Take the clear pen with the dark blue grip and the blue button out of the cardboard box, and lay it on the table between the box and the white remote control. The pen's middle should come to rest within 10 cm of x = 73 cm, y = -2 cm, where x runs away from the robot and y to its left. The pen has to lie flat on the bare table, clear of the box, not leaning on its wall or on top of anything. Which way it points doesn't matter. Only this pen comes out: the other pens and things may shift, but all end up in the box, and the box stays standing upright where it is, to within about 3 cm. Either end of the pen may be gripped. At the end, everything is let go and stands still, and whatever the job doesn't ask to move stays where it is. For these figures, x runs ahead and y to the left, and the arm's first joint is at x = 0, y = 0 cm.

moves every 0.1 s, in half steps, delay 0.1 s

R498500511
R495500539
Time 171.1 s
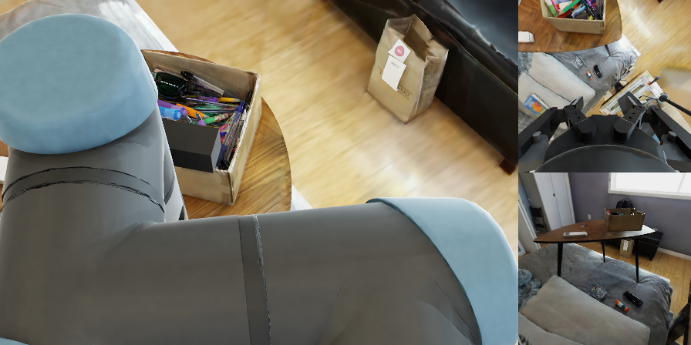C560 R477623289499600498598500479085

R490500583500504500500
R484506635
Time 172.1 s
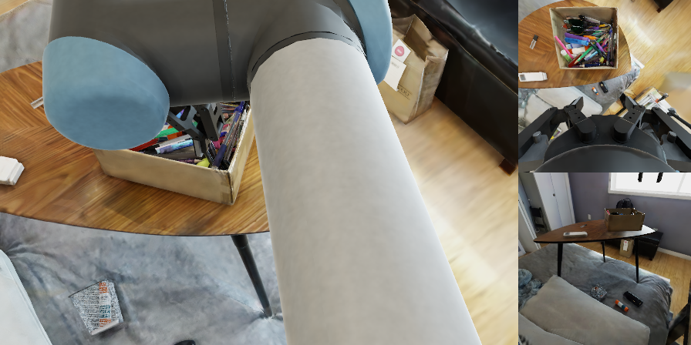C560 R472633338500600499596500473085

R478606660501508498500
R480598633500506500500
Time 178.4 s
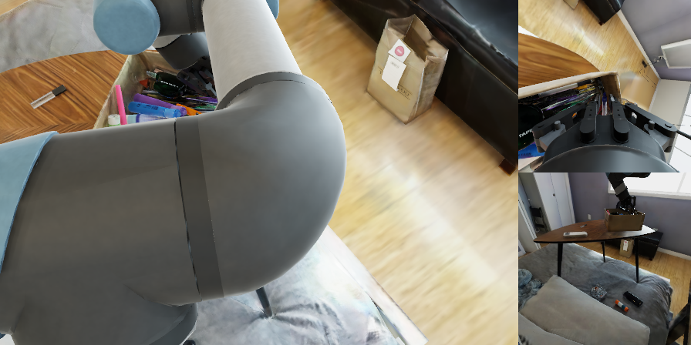C560 R491676382554582479573442463019

R504506498
R504504498
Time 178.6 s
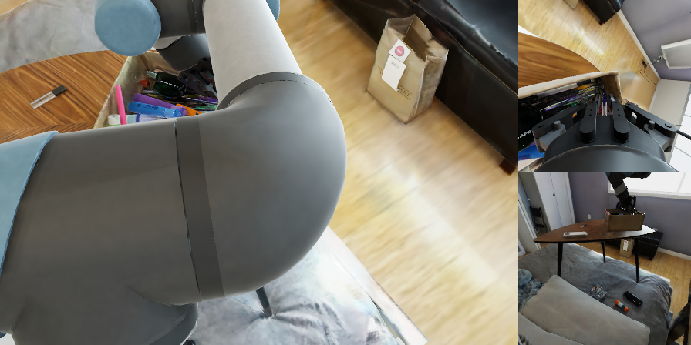C560 R491676382554582479573442463019

R504504498
R504502498
hold
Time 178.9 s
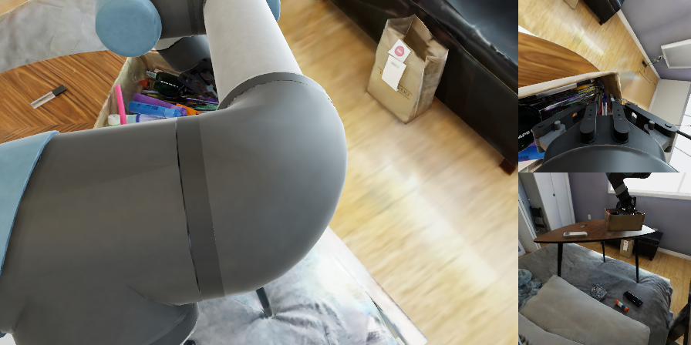C560 R491676382554581479573442463019

hold
hold
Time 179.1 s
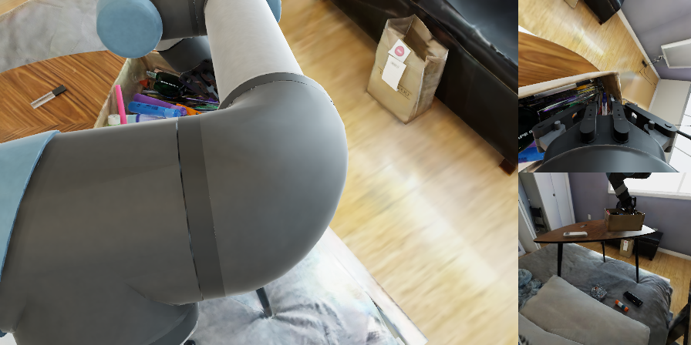C560 R491677382554581479573442463019

hold
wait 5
R499498502502500501481
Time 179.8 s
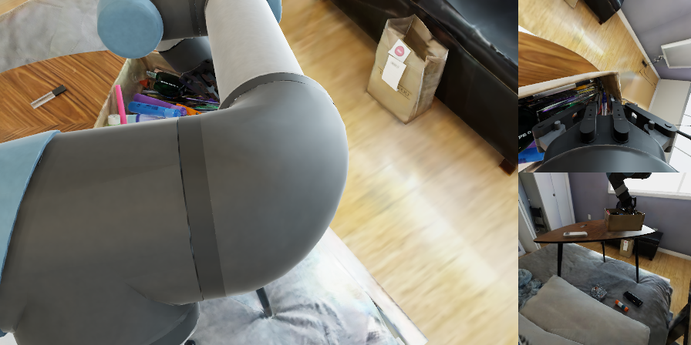C560 R491677382554581479573442463019

R499498502502500501481
R499500502500500500481
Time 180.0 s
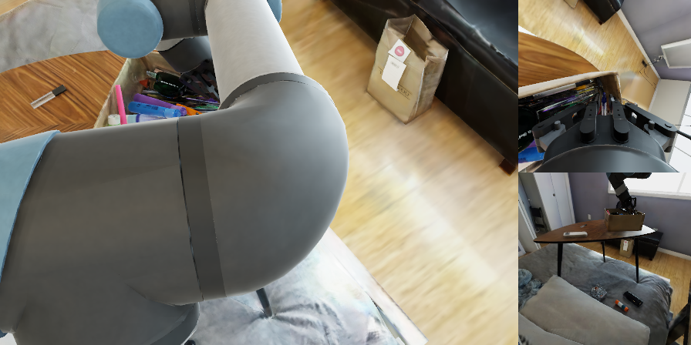C560 R491676382554582479573442463019

hold
R500502500500500500490
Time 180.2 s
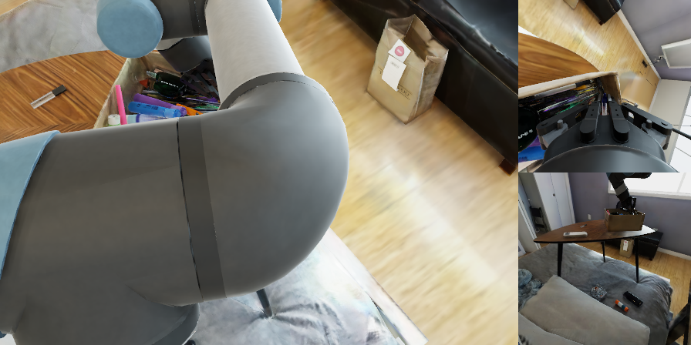C560 R491676382554582479573443462010

R500502500500500500490
R500502500500500500490
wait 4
R492492502
R485480505
R463454510500500507490
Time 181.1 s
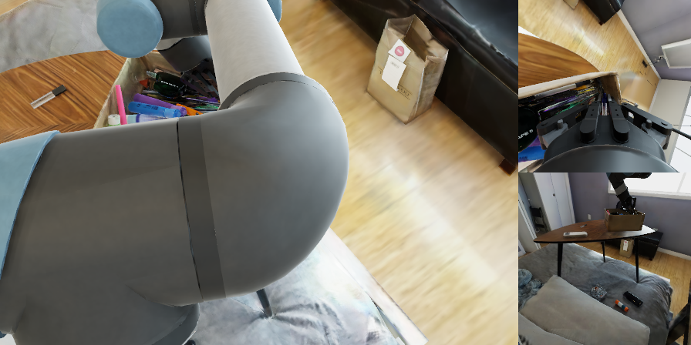C560 R491676382554582479573443462010

R441432516501500514490
R411406519503498530490
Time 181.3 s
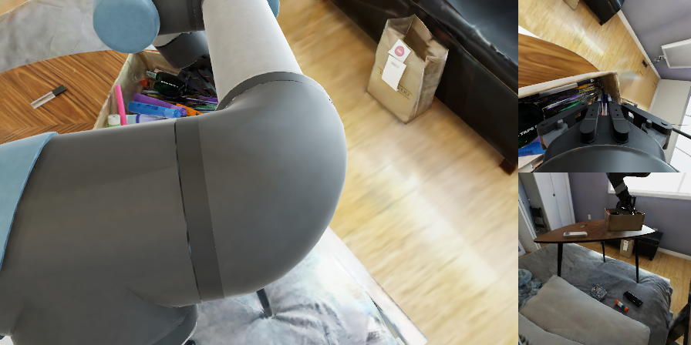C560 R490674383553582479573443462010

R388384523506498544490
R384386521507496546490
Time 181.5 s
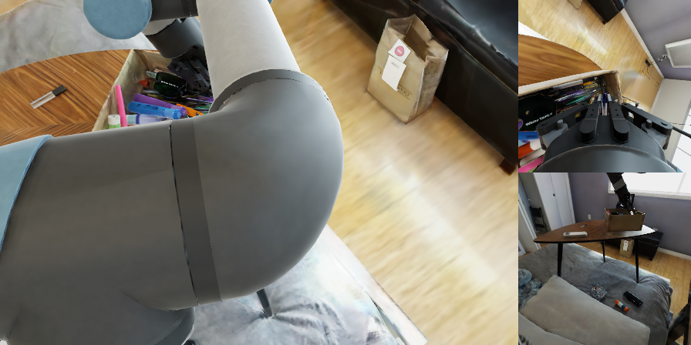C560 R485670384549585479576447462010

R388392519508496545490
R397404515507496542490
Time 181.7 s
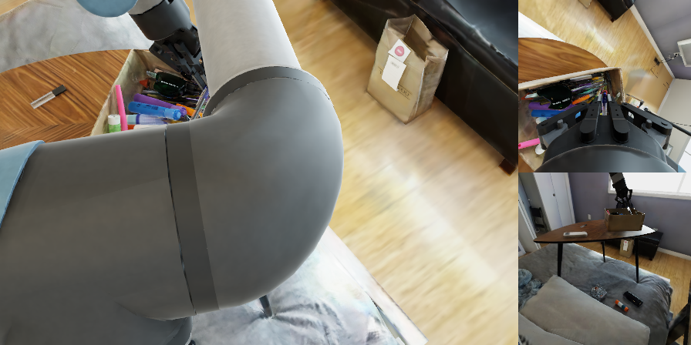C560 R478663385540589481581455462010

R404412512505498538490
R407416511506498536490
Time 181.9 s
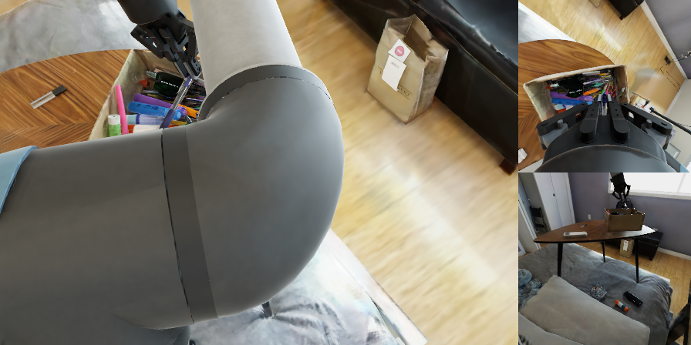C560 R472658386532593482585463462010

R406420509504498535490
R406420509505498534490
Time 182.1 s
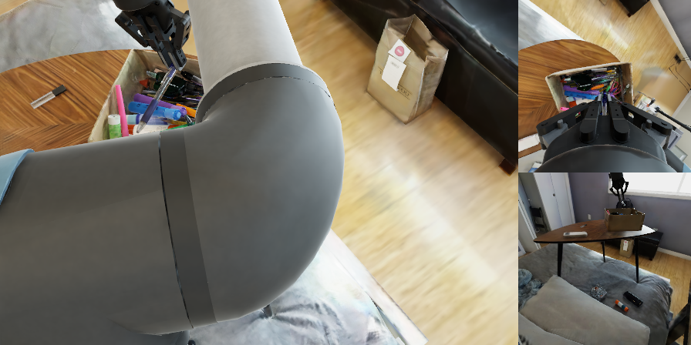C560 R466653387525595483587470462010

R406422509505496534490
R390412508506496536490
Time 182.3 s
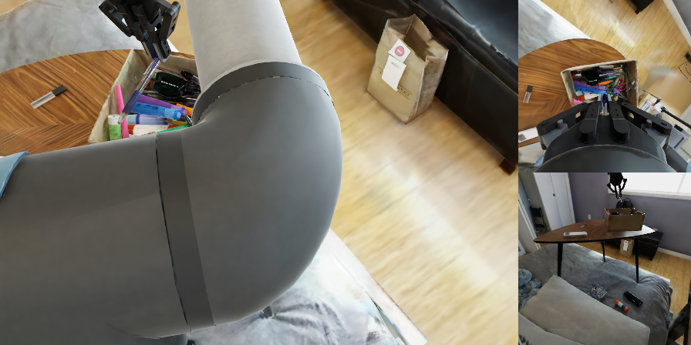C560 R461649388518597484589477462010

R373402509506496541490
R374404508505496538490
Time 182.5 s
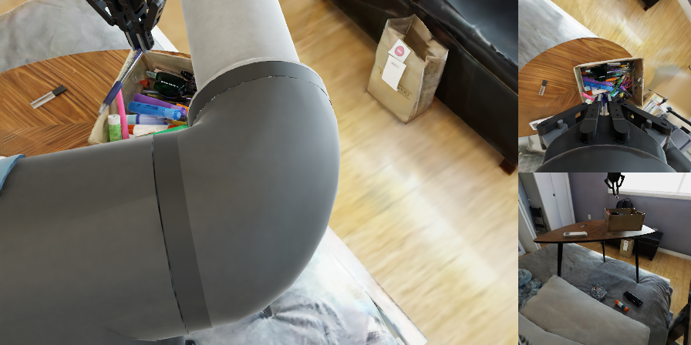C560 R455644388511598485591484462010

R379412506505498534490
R412438503503498523490
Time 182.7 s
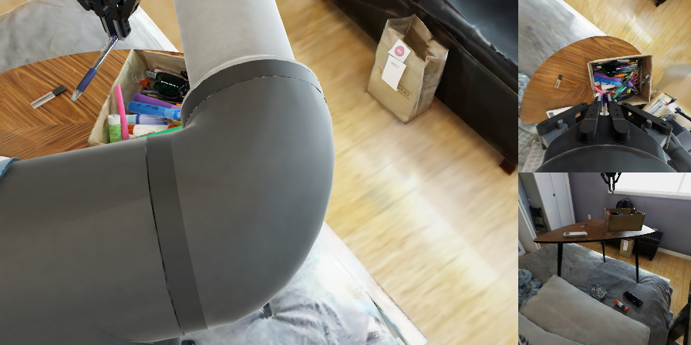C560 R447638389503599487592492463010

R443460501502500515490
R468478499500500507490
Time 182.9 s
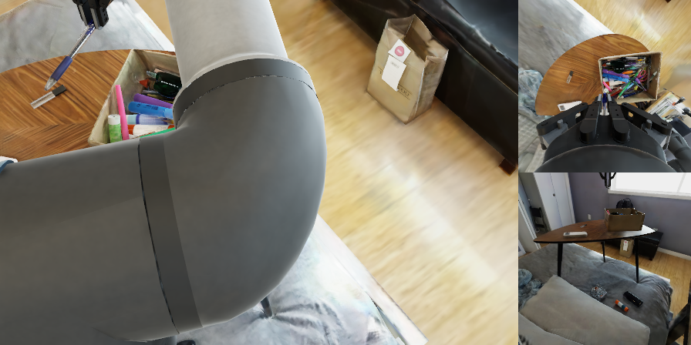C560 R441634389498599488593498463010

R484490500
R491496499
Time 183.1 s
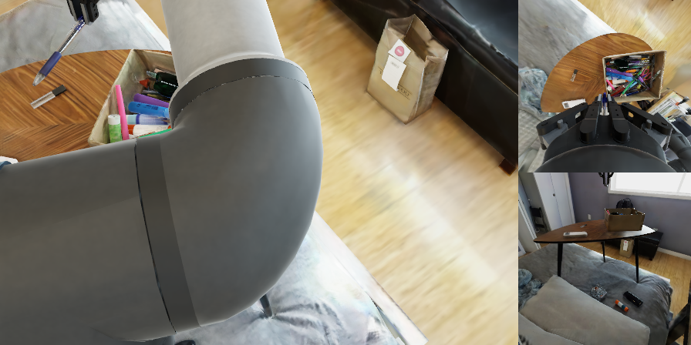C560 R439632389496599488593500463010

R496500500
hold
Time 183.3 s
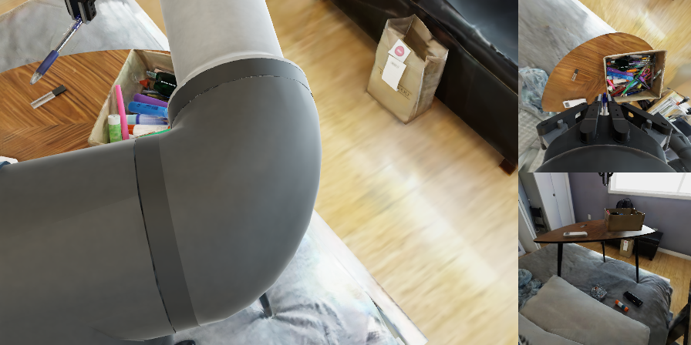C560 R438632389495599488593500463010

hold
hold
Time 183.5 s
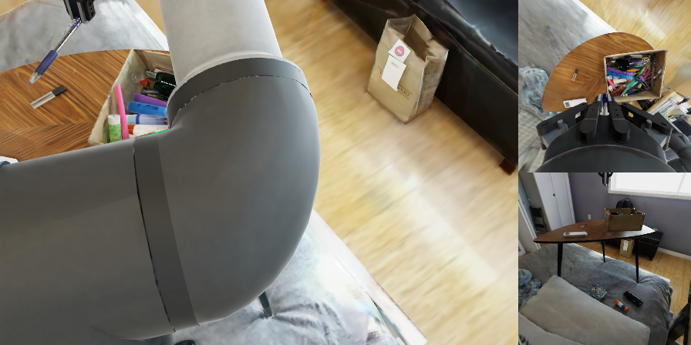C560 R438632389495599488593500463010

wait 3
R489524507500492500490
R458590523500470500490
R414682537502444501490
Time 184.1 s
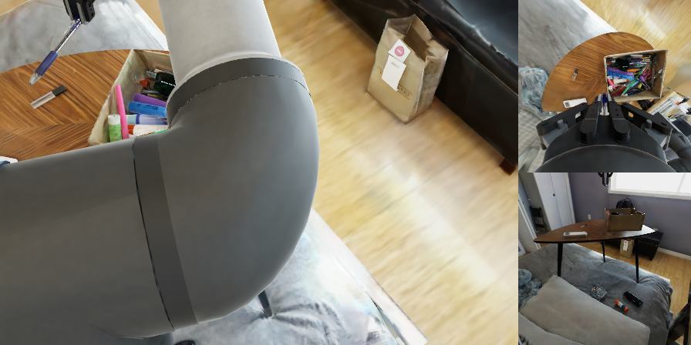C560 R437633389495599487593500464010

R376772542502416501490
R391738532502428501490
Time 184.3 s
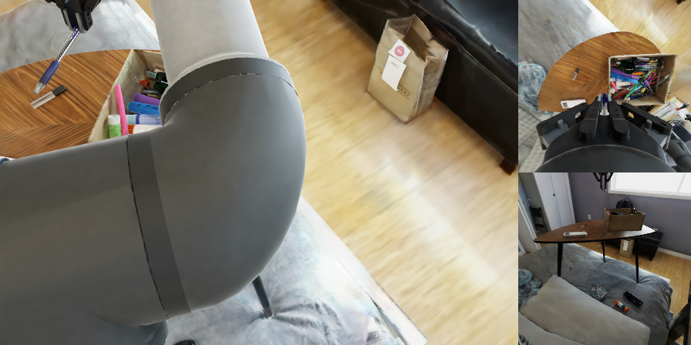C560 R433642391496599487596500473010

R378776520500418500490
R413704508500440500490
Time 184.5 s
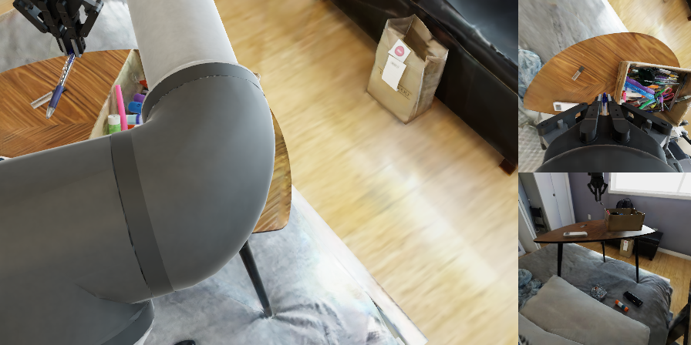C560 R426658394498599487600500490010

R410718497498438499490
R425686492498446499490
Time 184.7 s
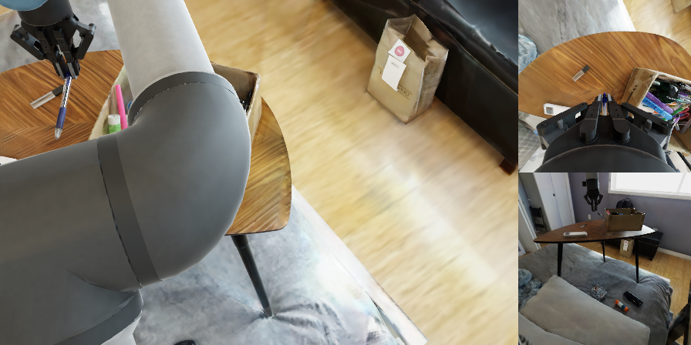C560 R420672395500599487600500505010

R444640492498460499490
R465592493500474500490
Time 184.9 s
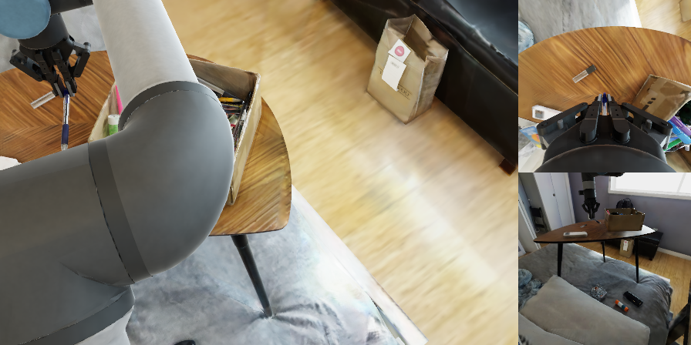C560 R415683394502599487599500516010

R480550498500486500490
R491524499500492500490
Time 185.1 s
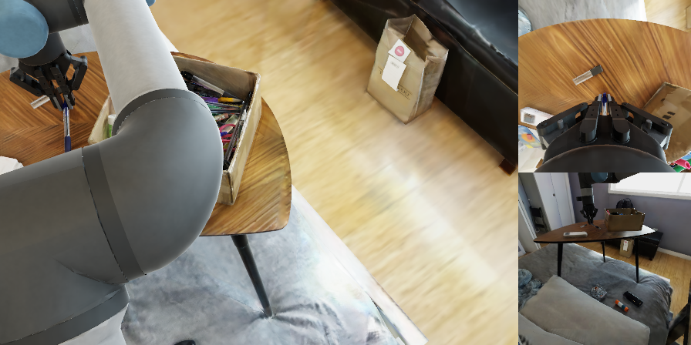C560 R412690394503599486597500522010

R496512500
R500506500
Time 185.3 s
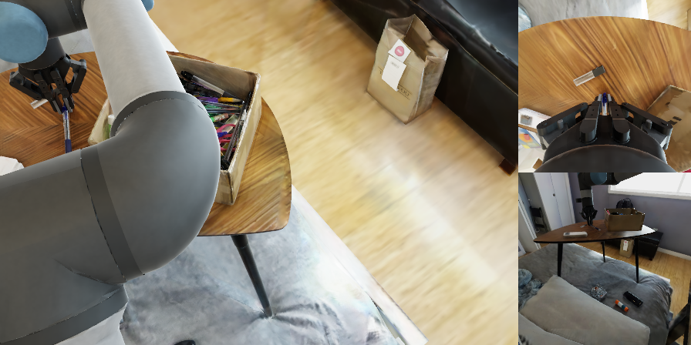C560 R412692394503599486597500524010

hold
hold
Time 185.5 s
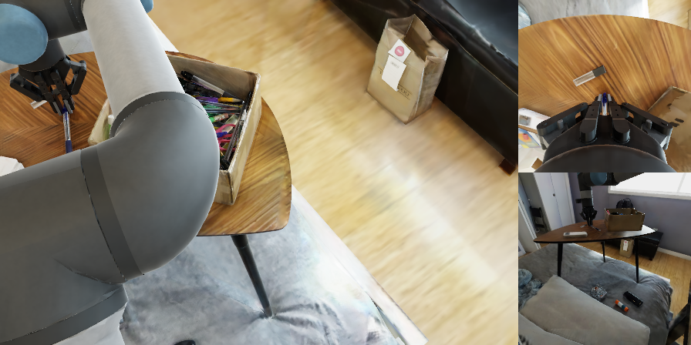C560 R411692394503599486597500525010

hold
R500500500
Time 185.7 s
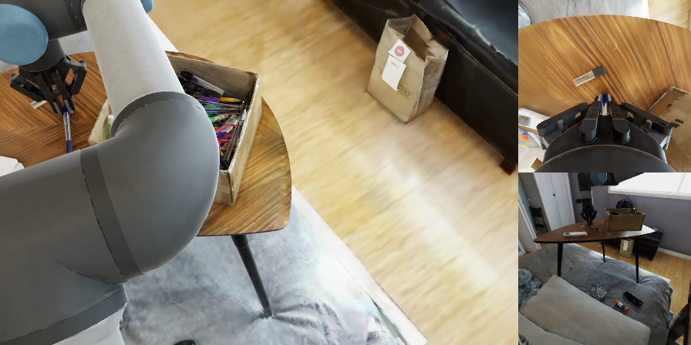C560 R411692394503599487597500525010

R500502500
R500504500
R500506500
R500508500
R501510498
R501510498
R501510498500502500490
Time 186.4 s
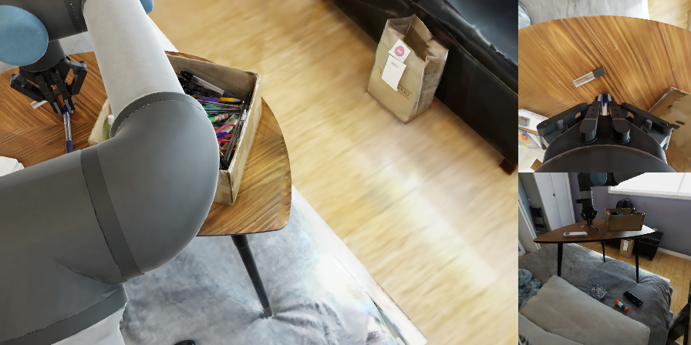C560 R411693394503599487597500525010

R501510498
R501512498
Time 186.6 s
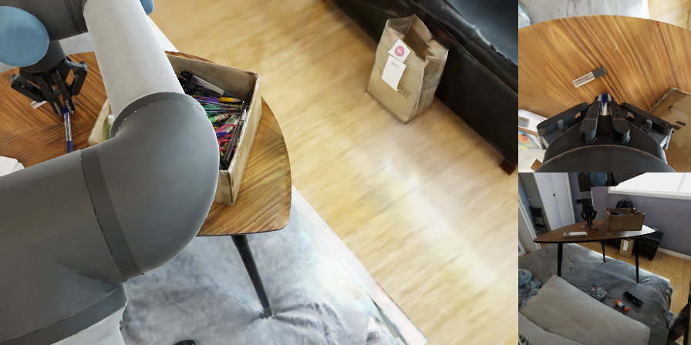C560 R411693394503599487597500525010

R501512498
R501512498
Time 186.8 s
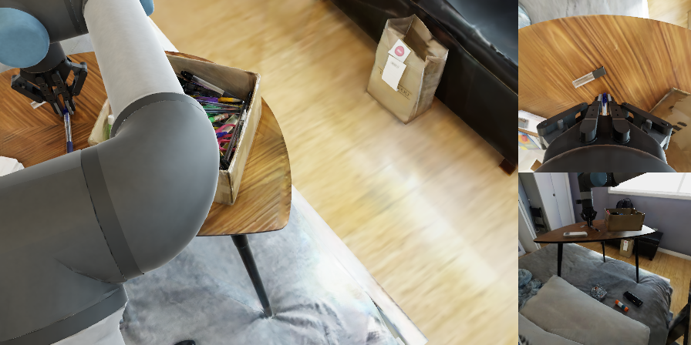C560 R411694394503599487597500525010

R501512498
R500500500
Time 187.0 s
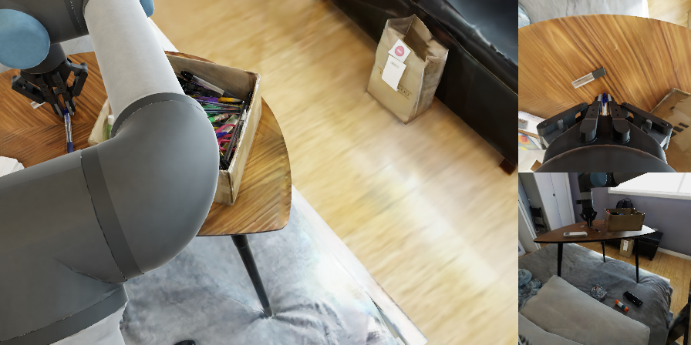C560 R411694394503599487597500525010

hold
R500498500
hold
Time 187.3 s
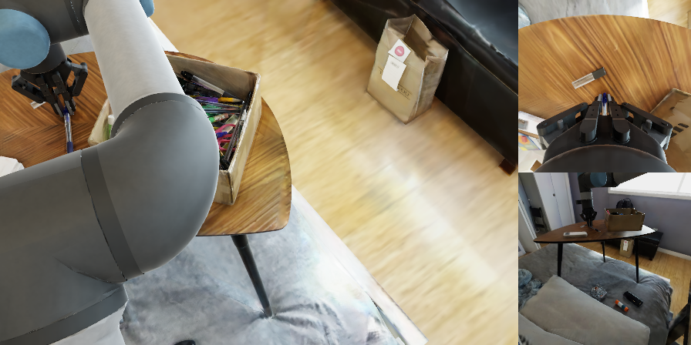C560 R411694394503599487597500525010

hold
R501498498500500500524
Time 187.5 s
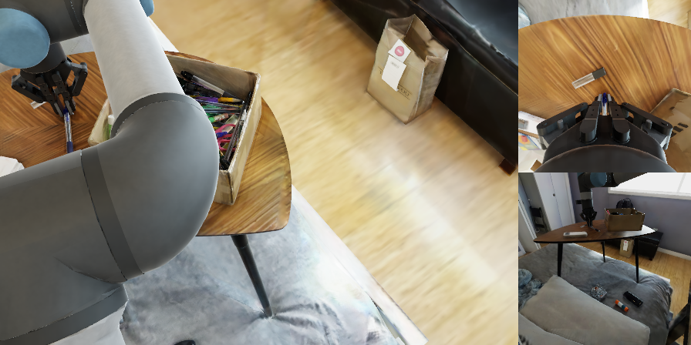C560 R411694394503599487597500525010

R501498498500500500524
R501486498500500500540
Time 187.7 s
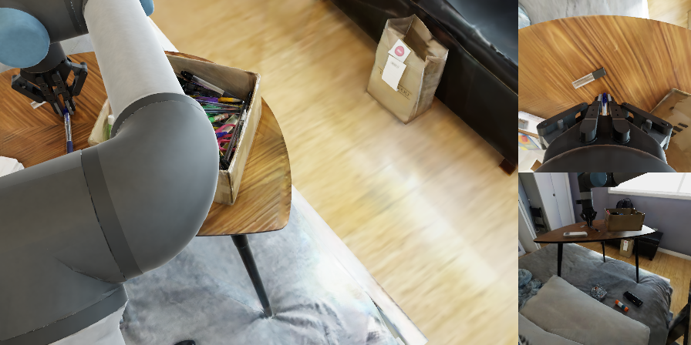C560 R411694394503599487597500525010

R501476498500500500540
R500442500500500500540
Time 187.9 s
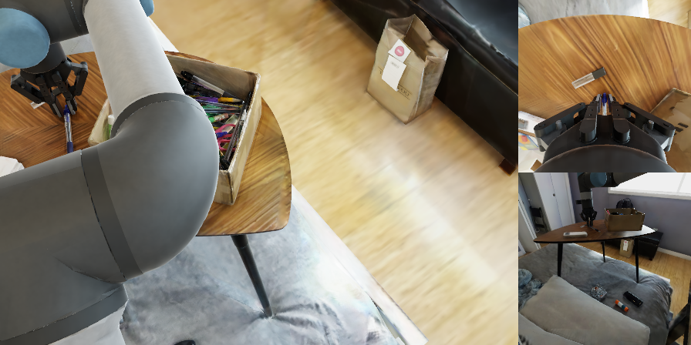C560 R411694394503599487597500525023

R500410500502500501538
R499376502502500501540
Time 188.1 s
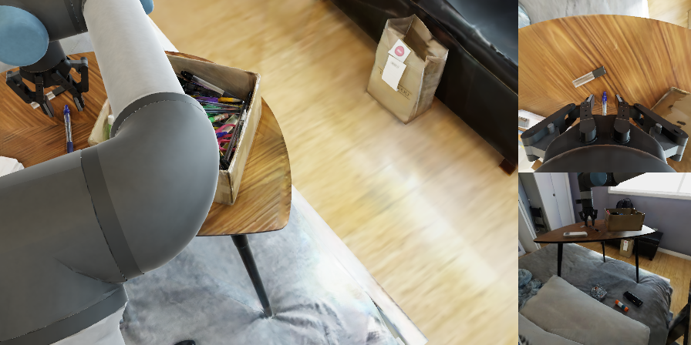C560 R411692394503599486597500525046

R499352502502500501535
R499352502502500501531
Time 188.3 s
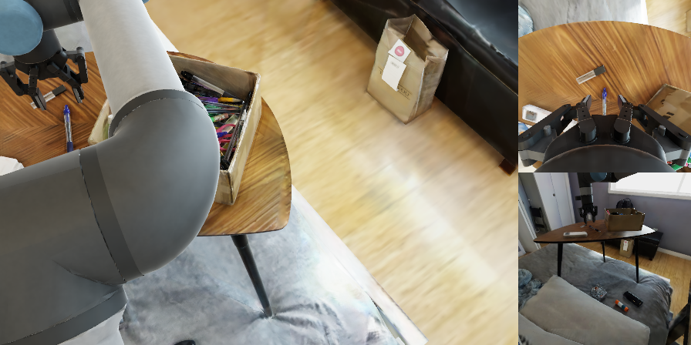C560 R411686394503599486597500525059

R499358502502500501521
R500394500502500501508
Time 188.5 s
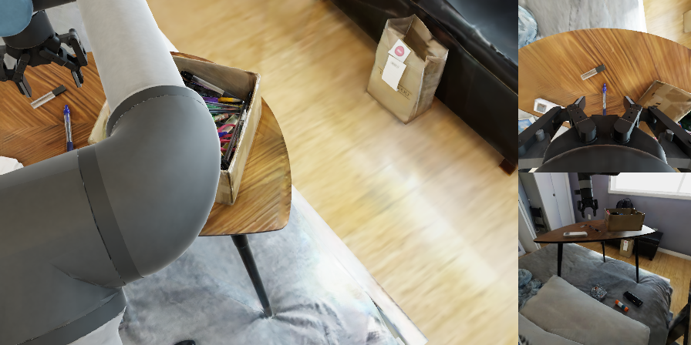C560 R411678394503599486597500525080

R500426500
R500454500
